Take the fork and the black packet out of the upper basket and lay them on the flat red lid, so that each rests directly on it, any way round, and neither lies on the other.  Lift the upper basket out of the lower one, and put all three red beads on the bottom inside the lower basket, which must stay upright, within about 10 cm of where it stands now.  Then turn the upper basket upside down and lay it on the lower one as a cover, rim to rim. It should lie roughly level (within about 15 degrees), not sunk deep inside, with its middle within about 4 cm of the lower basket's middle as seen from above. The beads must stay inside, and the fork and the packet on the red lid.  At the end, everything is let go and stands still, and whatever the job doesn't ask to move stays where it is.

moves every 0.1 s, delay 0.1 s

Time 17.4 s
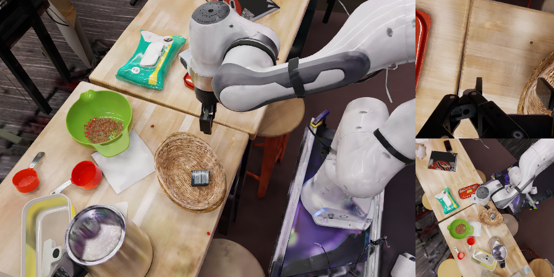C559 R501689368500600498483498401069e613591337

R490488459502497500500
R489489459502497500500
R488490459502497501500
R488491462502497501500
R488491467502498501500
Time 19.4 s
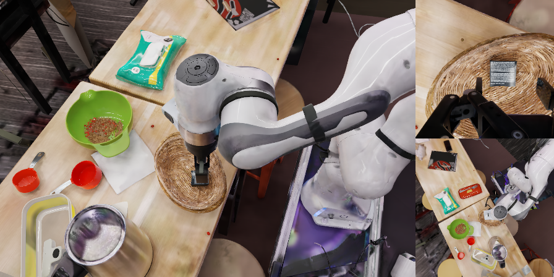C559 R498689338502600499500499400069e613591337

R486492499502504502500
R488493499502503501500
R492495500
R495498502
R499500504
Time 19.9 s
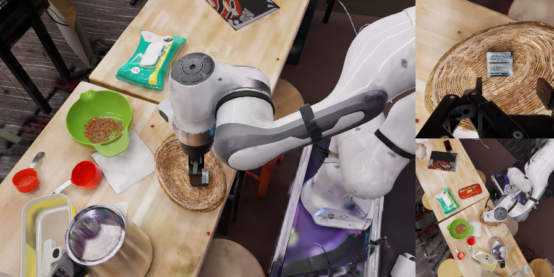C559 R494687337500600499497499400069e611591337

R501500505
R502500505
R502499504
R502499502
R502499501
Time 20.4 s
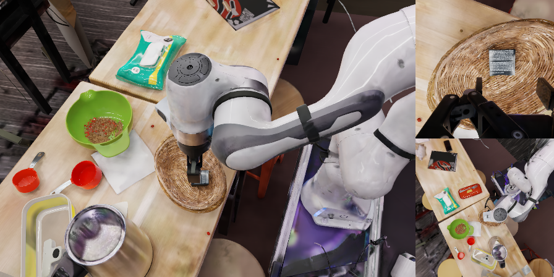C559 R494687338500600500496500400069e610590337

R502499500
R502499500
R502499500
R502499500
R502499500
R502499500
R502499500
R502499500
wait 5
R501514500
R502527500499499500500
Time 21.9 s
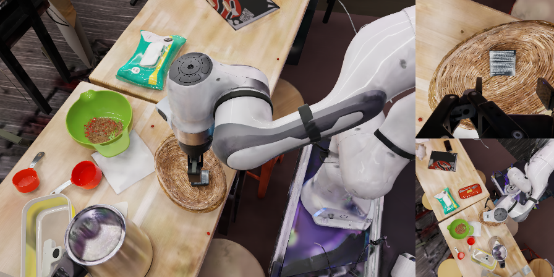C559 R494687338500600501496501400069e610590337

R501539500
R499546499
R497544498
R495540497499498501500
R494535497
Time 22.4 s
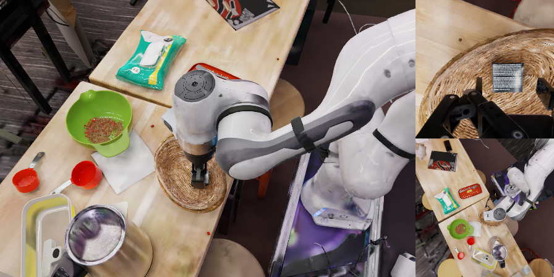C559 R496700338501600501497501400069e608590337

R494531497
R494522497
R494515497
R494508498
R494506498
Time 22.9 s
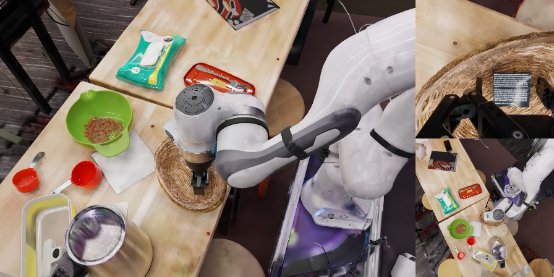C559 R496706338502600501497501400069e604589337

R494505498499499502460
R494505498499499502460
R496505498499499502460
R498504498499499501460
R500504498499499500460
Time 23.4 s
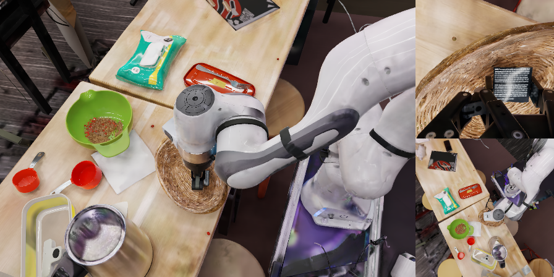C559 R495707338499600501497501400043e603589337

R501504498499499500460
R501504498499500499460
R501503498499500499460
R501503498
R501503498
R501503498
R501503498
R501491498
R501479498
R502467499
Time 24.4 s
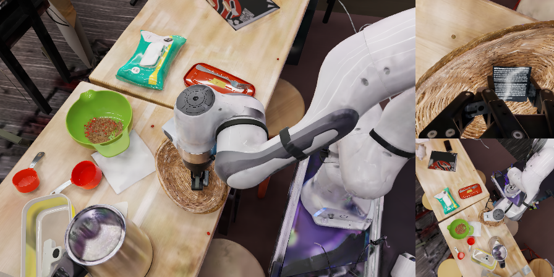C559 R494707338499600500498500400043e604589337

R502455499
R502446500
R502442501
R503454502
R504467502
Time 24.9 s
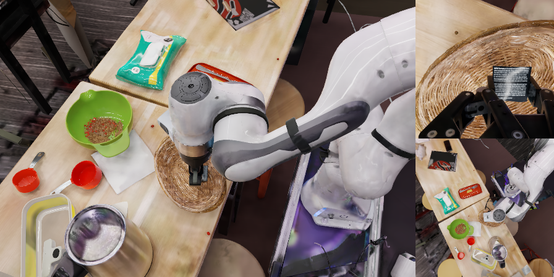C559 R494695337500600500498500400043e607590337

R505478502
R505484502
R504485502
R503486502
R502489501
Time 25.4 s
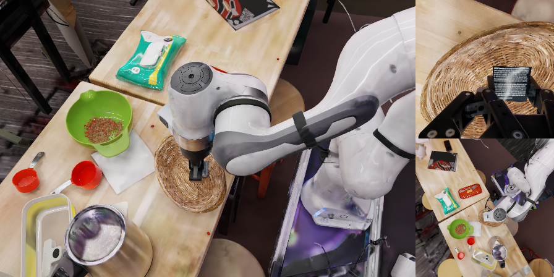C559 R494691338500600500498500400043e610590337

R502494500
hold
hold
R500503500
R500503501
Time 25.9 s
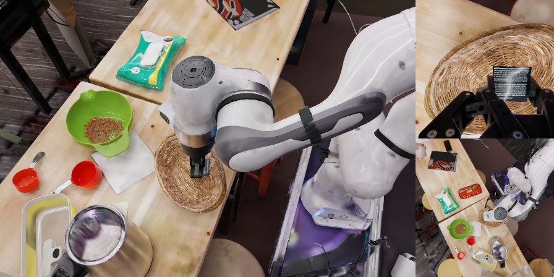C559 R495689337500600500498500400043e611591337

R500503501
R500503501
R500503501
R499502501
R499502501
R498501501
R498501501
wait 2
R498500501
R498499501
R499498514500503501490
R499497528500506501490
R501496540500508501490
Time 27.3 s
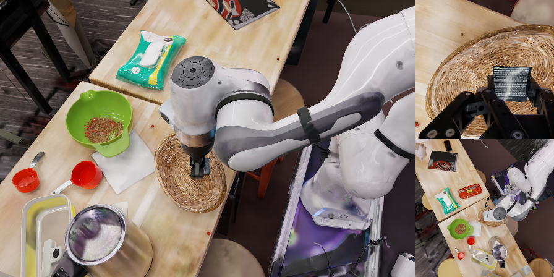C559 R495689340501600500497500400043e611590337

R502496546500509501490
R503496547500509501490
R503496546500508500490
R503497546501508500490
R502497546501508500490
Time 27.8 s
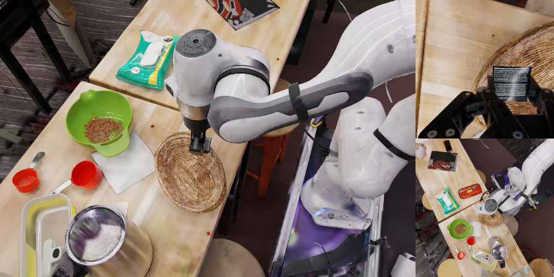C559 R496689357500600500484500401043e610590338

R501498546500507500490
R500499546500507500490
R500501547500507500490
R499502547500507500490
R499502547500506500490
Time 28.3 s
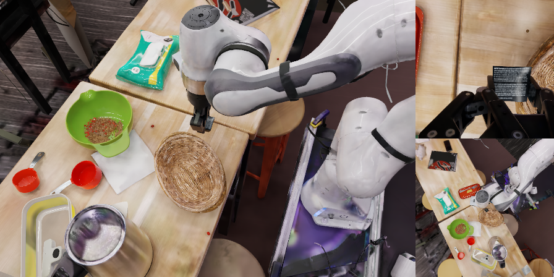C559 R498689374500600500473500404043e608590338

R499502548500506500490
R499503548500506500490
R499503548500506500490
R499503548500506500490
R499503548500506500490
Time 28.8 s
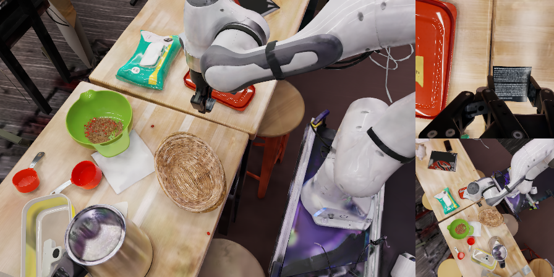C559 R499691391500600500464500407043e602589341

R499504548500506500490
R499504549500506500490
R498504549500506499490
R498504549500506499490
R498505547500506499490
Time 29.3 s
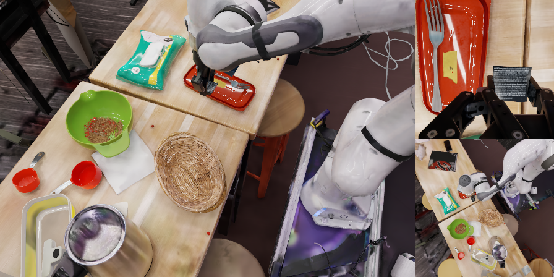C559 R500692408500600500455500411043e595588345

R498507546500506500490
R498511542500505500490
R498515537500504500490
R497521528
R496524519
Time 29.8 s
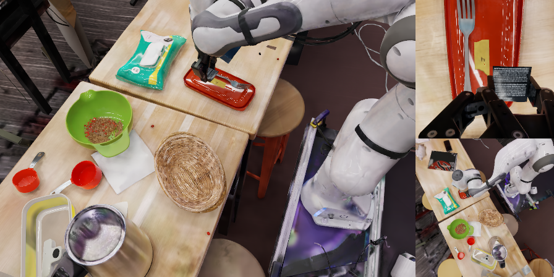C559 R500697422500600501448501415043e587588350

R496522512499501500490
R496520507
R497516504
R497513503
R498511501
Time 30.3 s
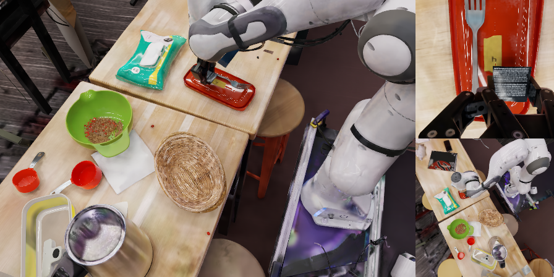C559 R500705425502600502447503415043e582589353

R498510500498500503490
R499510499498500503490
R499510499498500503490
R500509499
R499507498
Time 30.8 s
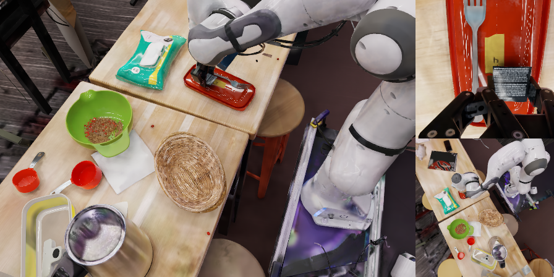C559 R500709426502600502447502415043e580590355

R499504498
R499502498
R499500498
R500500498
hold
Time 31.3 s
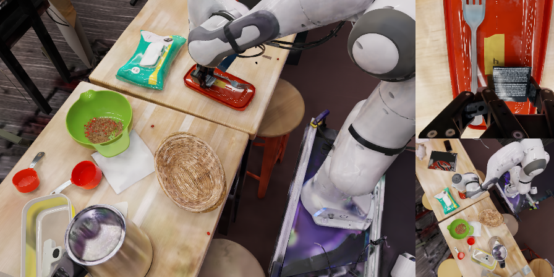C559 R499710426501600501447501415043e579590355

hold
R500499498
R499499498
R499498498
R500498498
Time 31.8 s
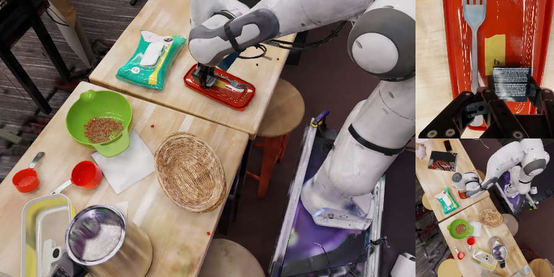C559 R499710426500600500447500415043e579590355

R500498499
hold
hold
hold
hold
hold
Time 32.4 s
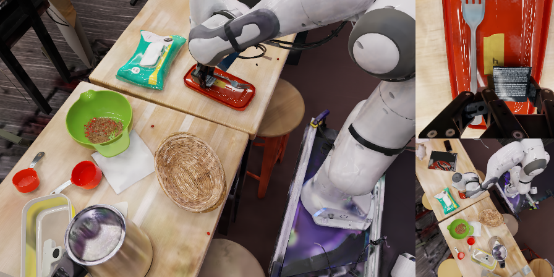C559 R499710426499600500447500415043e579590355

hold
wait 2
R501500499500500499514
R500500499500500499514
R501500500500500499514
R501500500500500499508
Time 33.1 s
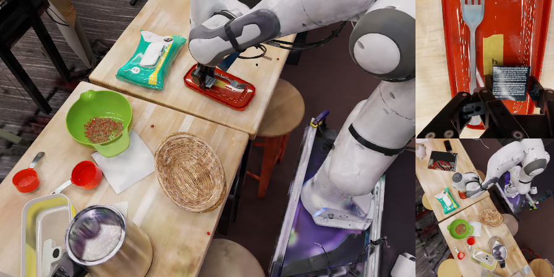C559 R499710425499600500448500415057e579590355

hold
hold
hold
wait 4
R500486501
R500471500
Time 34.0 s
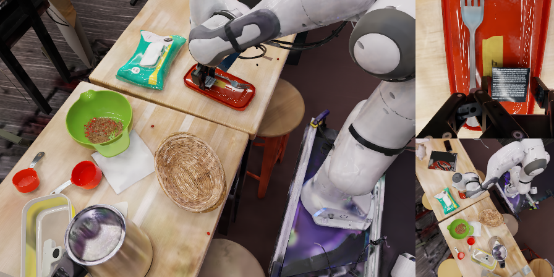C559 R500710425500600500448500415057e581589354

R499461496500502501500
R499456493500503501500
R501460485500505502500
R501465479499506502500
R502474471499509502500
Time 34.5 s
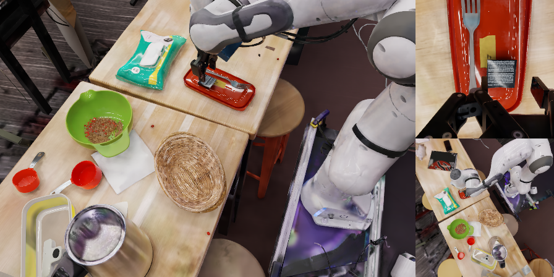C559 R500696422499600499445499416057e587589350

R503480464498510503500
R504488456498512504500
R505492450497513504500
R506494446497513505469
R505494444496514506469
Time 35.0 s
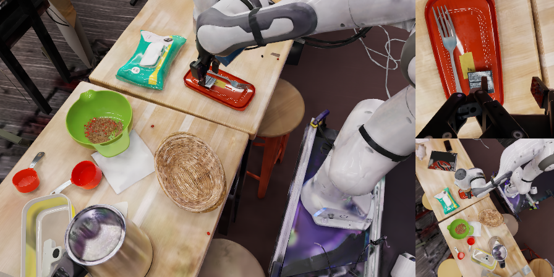C559 R501690410497600498435497424055e597588343

R505495443496514506472
R505495443496514506481
R505496444496513506491
R505496444496513506500
R505497444496513507500
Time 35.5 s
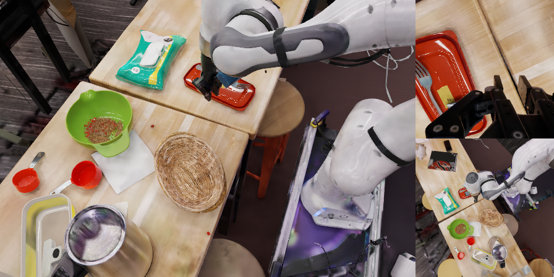C559 R503688391493600496424492435026e609590335

R505497444496513507500
R505497445496514507500
R504496445496514507500
R504496446496513507500
R504496446496513507500
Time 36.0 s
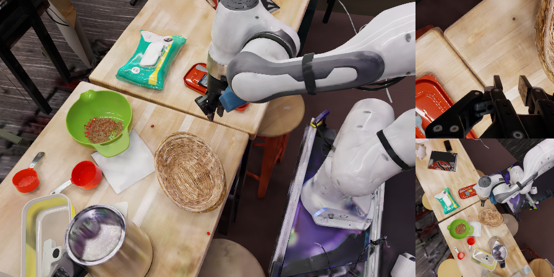C559 R505687373487599494416486448027e621595328

R504496446496513507500
R505496446496513507500
R505496449496513506500
R504497454496511506500
R504497460496510505500
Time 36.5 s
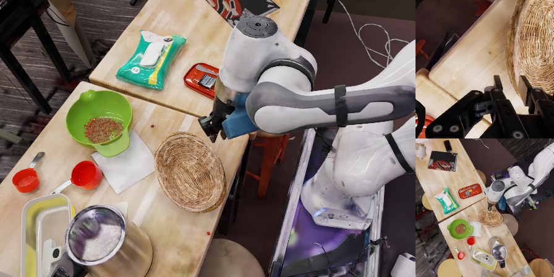C559 R507686355481598494410481461027e632602323

R502498472496507504500
R502498476496506504500
R501498477496505503500
R500498477496504503500
R500498478496504503500
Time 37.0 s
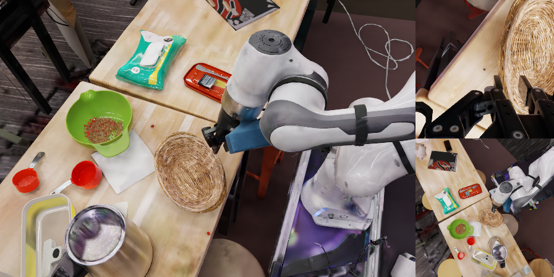C559 R508686348478598495408478468027e638606321

R499498479496504503500
R500498480497503502500e509508496
R499498481497503502500e508508495
R499498481497503502500
R499498485497503502500
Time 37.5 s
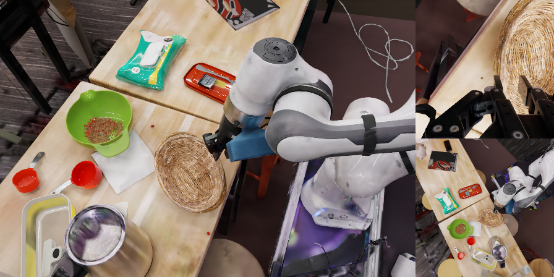C559 R509685344477597495407477471027e640608320

R499498489497502502500
R499498491497501502500
R499498492497501502500
R499499492497501501500
R498499492496501501500
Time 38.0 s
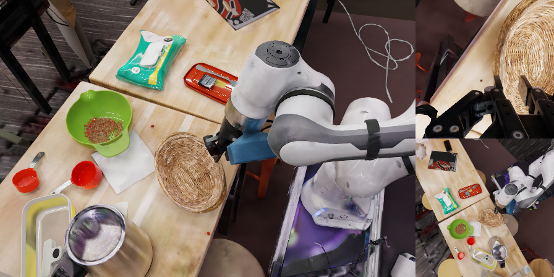C559 R509685343476597495407476472027e641610319

R499499493497501501500
R499499495
R500499497
R500500498
hold
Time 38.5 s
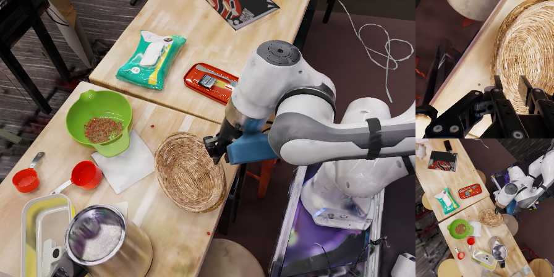C559 R509685341476597493407474474027e642610319

hold
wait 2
R500512500
R500525499500502500500
R499530499
R497531500
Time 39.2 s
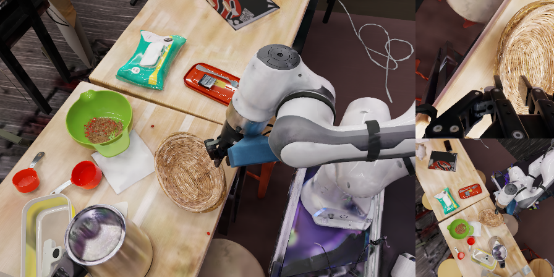C559 R510690340476597492406475475027e642610319

R496526501
R494523501
R494516501
R494510501e491493499
R494505501e492495498
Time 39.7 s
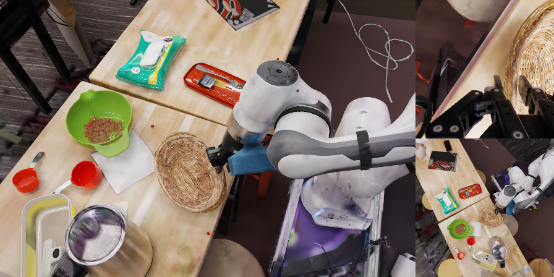C559 R510697340476597492406475476027e641609320

R493503501
R493502503501500501474
R494502504501500501474
R495502504501500501476
R497502503501500500485
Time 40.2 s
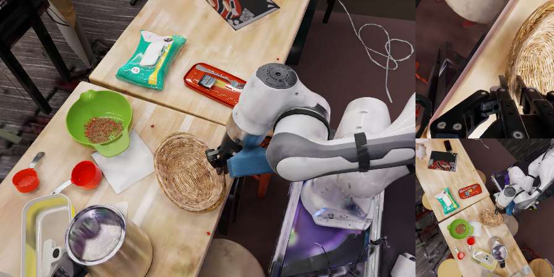C559 R509697340475597493406474476007e640608320

R498501503501499500493
R499501502500499500494
R500500502500499500494
R500500501
hold
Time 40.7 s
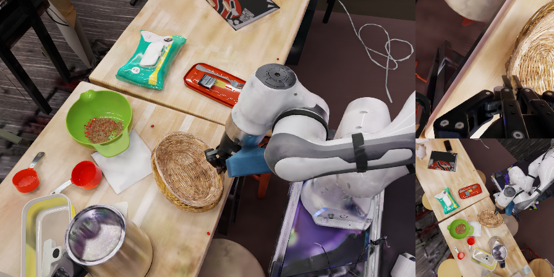C559 R509697340475596493407474476007e639608320

hold
hold
R499500505500492499494
R498500510500484499494
R498497512499481502494
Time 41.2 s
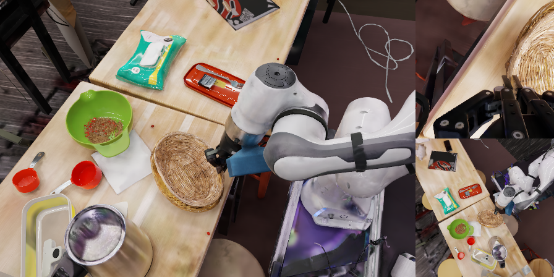C559 R508698342475596492408474470007e639607320

R498494513497481504494
R499486509495487509494
R499477505493492514494
R500467500494496514494
R502458495495497512494
